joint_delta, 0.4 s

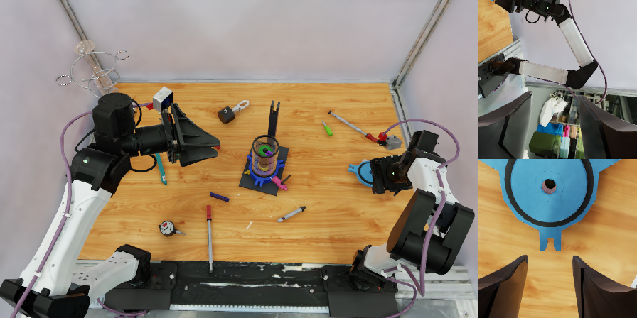R joints -26 82 50 -38 -14 -35, 260 -407 65, 38 7 -92, 19 -98 0, 46. L joints -18 58 70 -31 51 -69, 196 82 400, 32 -93 -19, -2 -21 98, 43. Camera -163 7 962, 50 3 -86, 2 -100 -2

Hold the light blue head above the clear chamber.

R519551466589510519499 L500500500500500500501
